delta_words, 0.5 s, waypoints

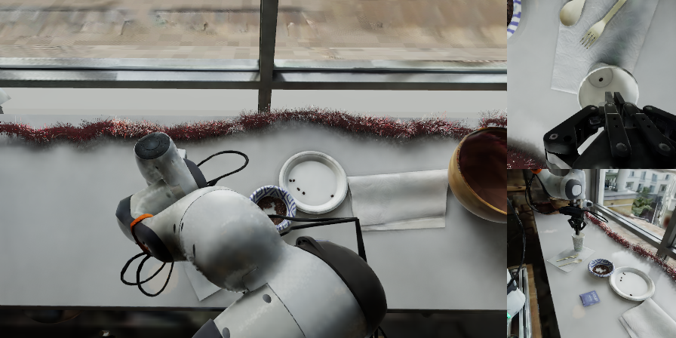R -200 908 340, -2 100 -1, -73 -2 -68, 8. Camera 1039, 0 89 46, 100 0 0

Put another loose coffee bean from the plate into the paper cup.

R right 4 down 34 away 3 tipaway 1 ccw 1 tipright 1 close 8
